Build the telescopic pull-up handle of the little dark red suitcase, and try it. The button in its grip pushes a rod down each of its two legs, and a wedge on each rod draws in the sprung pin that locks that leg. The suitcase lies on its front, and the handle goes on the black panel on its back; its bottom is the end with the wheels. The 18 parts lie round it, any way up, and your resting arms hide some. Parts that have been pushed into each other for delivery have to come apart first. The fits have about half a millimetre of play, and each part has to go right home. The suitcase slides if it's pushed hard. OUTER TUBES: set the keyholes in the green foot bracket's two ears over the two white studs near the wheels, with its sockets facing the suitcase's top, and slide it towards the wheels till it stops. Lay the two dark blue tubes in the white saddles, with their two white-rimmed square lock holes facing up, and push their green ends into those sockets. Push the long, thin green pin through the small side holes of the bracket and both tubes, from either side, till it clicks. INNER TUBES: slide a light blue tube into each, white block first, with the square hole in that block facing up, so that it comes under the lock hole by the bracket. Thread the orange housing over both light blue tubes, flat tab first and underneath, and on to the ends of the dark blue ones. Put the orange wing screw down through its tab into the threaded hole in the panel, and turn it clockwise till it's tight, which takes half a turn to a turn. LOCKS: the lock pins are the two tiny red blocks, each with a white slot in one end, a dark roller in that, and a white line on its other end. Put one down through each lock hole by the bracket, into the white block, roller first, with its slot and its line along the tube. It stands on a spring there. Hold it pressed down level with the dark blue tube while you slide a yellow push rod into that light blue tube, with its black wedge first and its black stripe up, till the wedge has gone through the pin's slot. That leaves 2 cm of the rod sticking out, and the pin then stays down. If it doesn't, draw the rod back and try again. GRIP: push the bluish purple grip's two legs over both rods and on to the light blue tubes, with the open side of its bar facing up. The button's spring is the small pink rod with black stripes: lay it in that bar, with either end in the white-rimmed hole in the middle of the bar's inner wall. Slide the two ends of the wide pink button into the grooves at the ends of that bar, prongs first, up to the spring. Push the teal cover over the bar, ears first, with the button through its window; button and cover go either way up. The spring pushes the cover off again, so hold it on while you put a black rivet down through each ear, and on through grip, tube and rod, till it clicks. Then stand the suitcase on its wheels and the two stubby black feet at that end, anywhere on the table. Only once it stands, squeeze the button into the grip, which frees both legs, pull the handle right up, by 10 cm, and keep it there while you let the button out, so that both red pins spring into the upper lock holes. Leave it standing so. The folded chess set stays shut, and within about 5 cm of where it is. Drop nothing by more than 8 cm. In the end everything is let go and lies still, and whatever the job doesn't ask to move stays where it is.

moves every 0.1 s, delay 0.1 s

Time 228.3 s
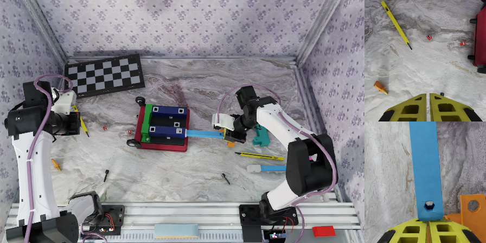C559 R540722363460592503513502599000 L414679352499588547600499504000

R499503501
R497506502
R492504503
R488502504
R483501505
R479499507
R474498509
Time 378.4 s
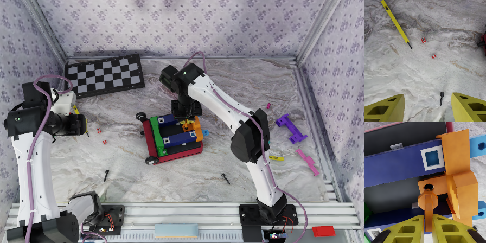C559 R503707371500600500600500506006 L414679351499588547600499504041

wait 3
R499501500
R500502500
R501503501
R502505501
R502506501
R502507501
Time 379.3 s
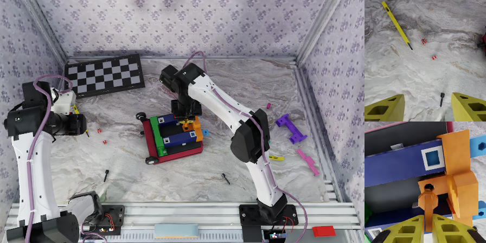C559 R503707371500600500600500506006 L414679352499588547600500504041

R501506502
R500506503
R500505503
R501505503
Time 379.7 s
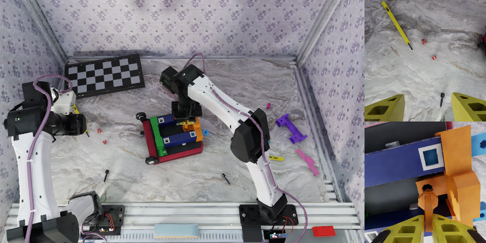C559 R503709371501600499600499506006 L414679352499588547600500504041

R501505503
R501504503
R501501503
R501500503
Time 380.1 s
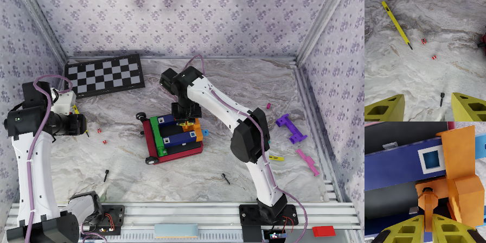C559 R503711371501600499600499506006 L414679351499588547600500504041

R501500502
R501500502
R501500502
R501500502
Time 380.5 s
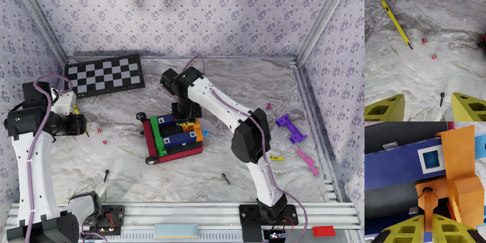C559 R503711371500600500600500506006 L414679351499588547600500504041

hold
hold
hold
hold
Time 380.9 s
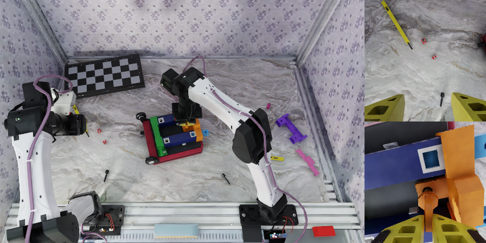C559 R503711370500600500600500506006 L414679351499588547600500504041

R500503501
R500506501
R499509502
R499512502
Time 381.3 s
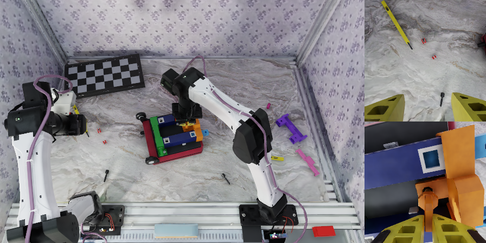C559 R503711370499600501600500507006 L414679351499588547600500504041

R498512502
R498512503
R498512503
R498511503
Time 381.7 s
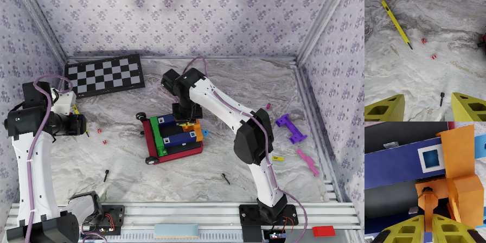C559 R503711370499600501600501507006 L414679351499588547600500504041

R499512503
R498511503
R499512503
R498512502
R498512503
R498511503
R498512502
R498512503
R498511502
R498511500
R498511498
R497511498
R495511499
R495511501
R494510502
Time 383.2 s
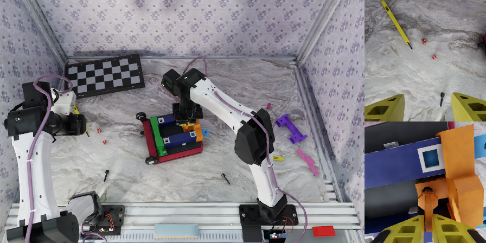C559 R503711370498600501600501507006 L414679351499588547600500504041

R497510505
R499510508
R500510506
R500510504
R498509501
R496507499
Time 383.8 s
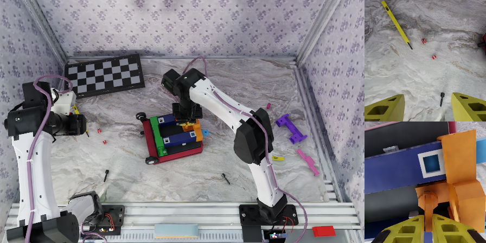C559 R503712371498600501600501507006 L414679351499588547600500504041

R497506499
R497506499
R497505500
R497505500
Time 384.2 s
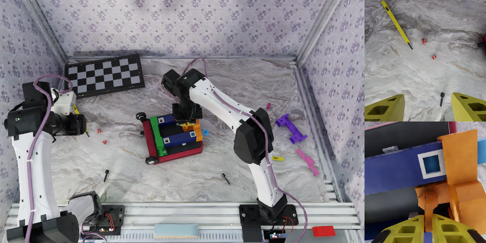C559 R503712371498600501600501507006 L414679351499588547600500504041

R497505500
R497505500
R498504500
R498503500
R498503501
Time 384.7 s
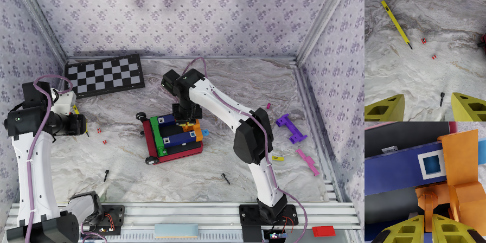C559 R503712371499600501600501507006 L414679351499588547600500504041

R498503500
R499503500
R499503500
R499503500
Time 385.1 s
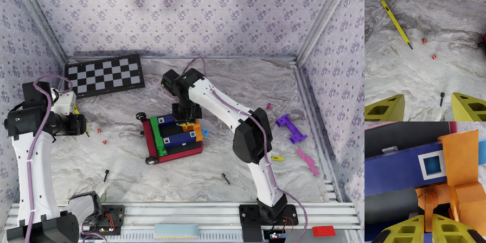C559 R503712371499600501600501506006 L414679351499588547600500504041

R499503500
R499503500
R500503499
R500503499
R501505498499507499495
R501507497498516499495
R501508497498528499495
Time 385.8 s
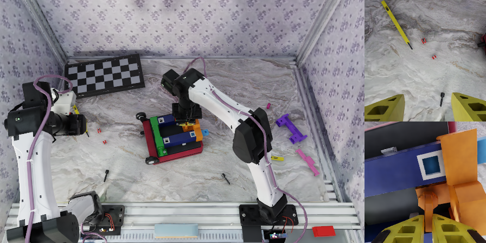C559 R503712371499600501600501501006 L414679351499588547600500504041

R501508497498538498495
R500508497498546498495
R500508498498552498495
R500508498498555498495
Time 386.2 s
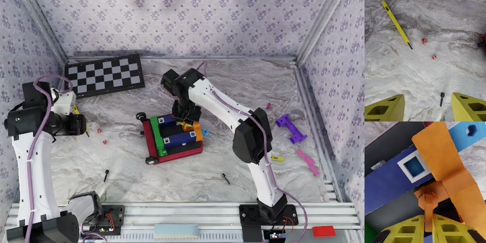C559 R503712372499600501595501468006 L414679351499588547600500504041

R500508499498556498495
R500509498498552498495
R500509499498548498495
R500509499498541498495
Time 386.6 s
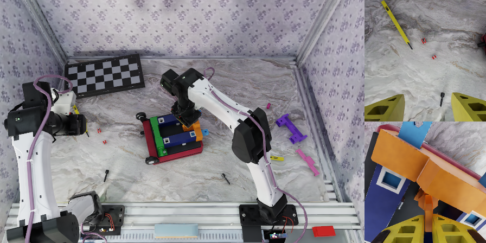C559 R502712372500600501562501422006 L414679351499588547600500504041

R500509500498536498495
R501509500498528498495
R501509500498523498495
R501509499499515498495
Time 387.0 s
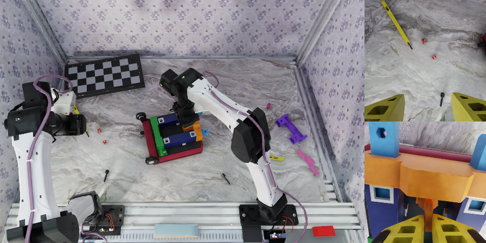C559 R502712372500600501539501408006 L414679351499588547600500504041

R501509500499509498495
R501508500499504498495
R501508499
R501508499
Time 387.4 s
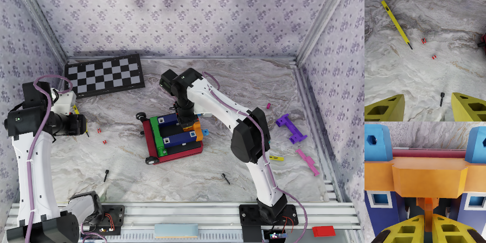C559 R502713372500600501529501404006 L414679351499588547600500504041

R501508500
R501508500
R501508500
R501508500
R501508500
R501508500
R501508500
R501508500
R501508500499500499514
R501508500499500499510
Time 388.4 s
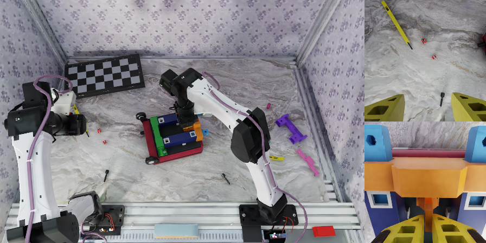C559 R502713372500600501529501404008 L414679351499588547600500504041

R501508500499500499507
R503497497
R503488498
R503488498
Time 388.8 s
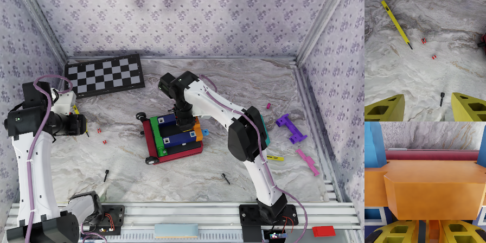C559 R501718372502600498529498404016 L414679351499588547600500504041

R505480499
R506472500
R506465500501500502500
R505460500
R506466498
R508473496
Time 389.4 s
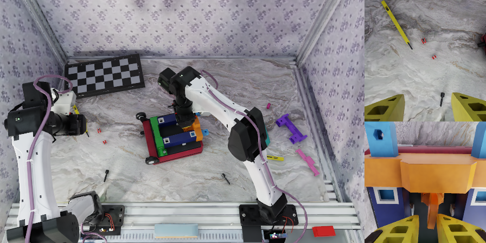C559 R501711373500600501529501404016 L414679351499588547600500504041

R509483496
R508489496
R507493498498491500508
R506494499499482500508
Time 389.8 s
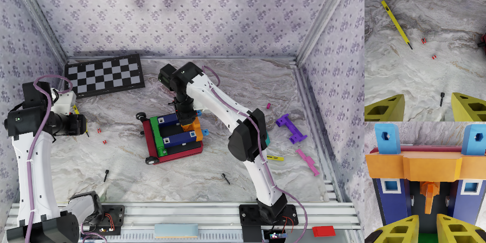C559 R501707372500600501529501404017 L414679351499588547600500504041

R505494499499467500505
R505494499499457500500
R504494499499444500500
R505494499500435500500
